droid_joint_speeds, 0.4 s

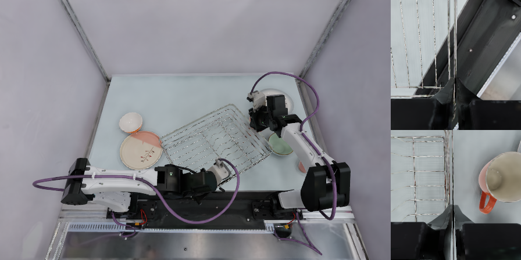R joints 8 79 58 -27 -15 -16, 344 -217 146, 60 35 -72, 51 -86 0, 3. L joints -88 76 63 -43 -14 -25, 41 -8 157, 27 -52 -81, -85 -52 5, 4. Camera -176 11 955, 52 2 -86, 1 -100 -2

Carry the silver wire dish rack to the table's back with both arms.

[0.04, 0.24, 0.22, 0.06, 0.13, 0.13, 1.00, 0.53, -0.14, -0.08, 0.03, 0.40, 0.55, 1.00]
